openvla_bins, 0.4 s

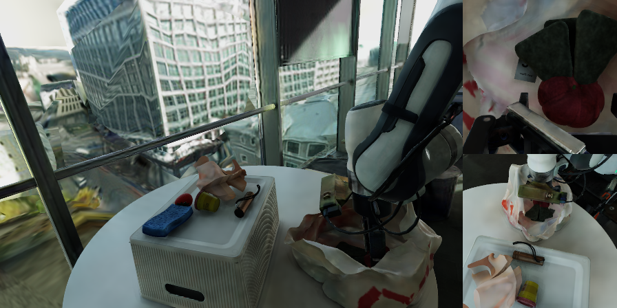R 329 227 567, 21 94 29, 36 -34 87, 85. Camera 498, -11 -93 -34

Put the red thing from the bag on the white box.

130 137 131 128 128 128 254
